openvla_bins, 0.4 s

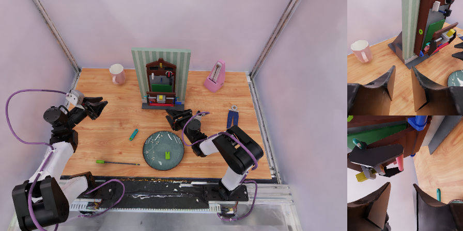R -23 -9 909, -48 -67 57, -2 66 75, 39. L -310 -66 795, 61 -70 37, 79 54 -29, 29. Camera 917, 2 -50 -86

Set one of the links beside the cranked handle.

151 149 114 121 135 128 117 128 128 128 128 128 128 86
